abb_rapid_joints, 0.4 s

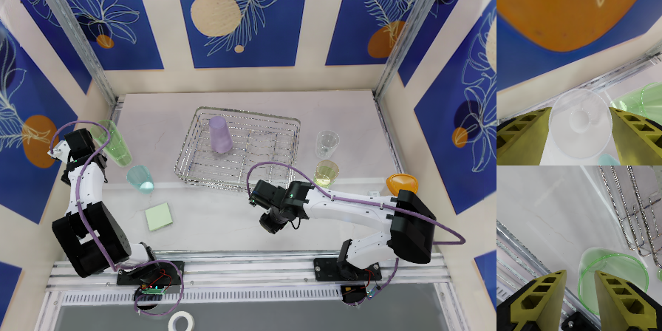R joints 63 78 52 -50 7 13, 140 -78 84, 21 15 -97, 76 -64 7, 36. L joints 27 78 54 -25 -23 -27, 292 527 158, 36 62 -70, 89 -45 5, 72. Camera -191 -7 950, 52 0 -85, -2 -100 -1
T_ROB_R: MoveAbsJ [63.3,78.0,51.7,-50.5,7.4,12.6], vmax, fine, tool0;
T_ROB_R: g_MoveTo 36.2;
T_ROB_L: MoveAbsJ [27.4,77.7,53.8,-25.1,-22.5,-27.3], vmax, fine, tool0;
T_ROB_L: g_MoveTo 71.9;

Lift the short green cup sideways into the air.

T_ROB_R: g_MoveTo 35.8;
T_ROB_L: MoveAbsJ [18.6,50.4,49.0,-34.5,-2.2,-1.5], vmax, fine, tool0;
T_ROB_L: g_MoveTo 31.2;
